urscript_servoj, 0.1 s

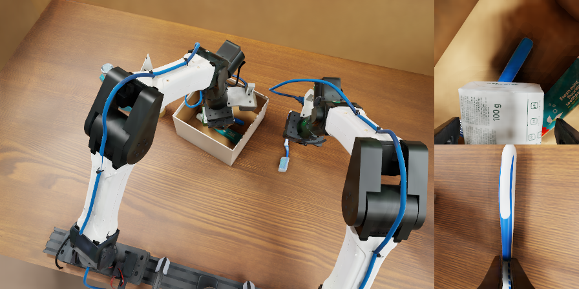R joints 13 122 80 -31 -16 12, 433 -111 22, 21 33 -92, 7 -95 -32, 8. L joints -20 128 97 -50 4 48, 431 85 40, 13 -12 -98, -92 -39 -7, 75. Camera -17 -22 823, 41 11 -90, 27 -96 1
servoj([0.2206, 2.1361, 1.3977, -0.5385, -0.2761, 0.2059]) # right
rq_move(235) # right
servoj([-0.3534, 2.2255, 1.6906, -0.8704, 0.0713, 0.8418]) # left
rq_move(59) # left

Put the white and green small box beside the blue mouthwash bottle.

rq_move(255) # right
rq_move(68) # left
